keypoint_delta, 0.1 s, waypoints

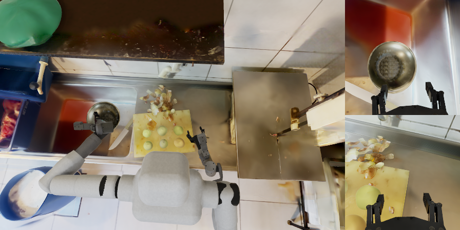R 132 1164 275, -25 37 89, 95 -7 30, 71. L -477 1184 345, -52 75 40, 0 -47 88, 72. Camera 1550, 0 95 31, 100 0 0

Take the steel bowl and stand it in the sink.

done
